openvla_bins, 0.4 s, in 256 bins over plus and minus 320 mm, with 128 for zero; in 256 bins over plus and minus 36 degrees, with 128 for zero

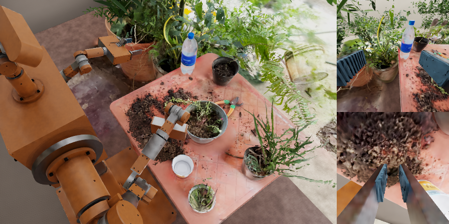R 4 136 1231, 0 53 85, 96 23 -14, 18. L -172 -333 1274, 76 -29 58, 59 69 -42, 88. Camera 1189, 0 -53 -85

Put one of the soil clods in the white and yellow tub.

139 136 114 132 126 125 32 128 128 128 128 128 128 255
